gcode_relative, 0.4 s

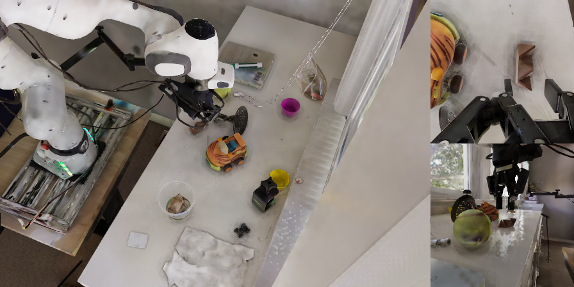R 409 158 61, -2 1 -100, -90 44 2, 43. Camera 679 -485 1009, -18 50 -85, 94 33 0

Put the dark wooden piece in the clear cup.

G91 G1 X0.2 Y0.8 Z0.1 A0.0 B-0.1 C0.2 S43.0
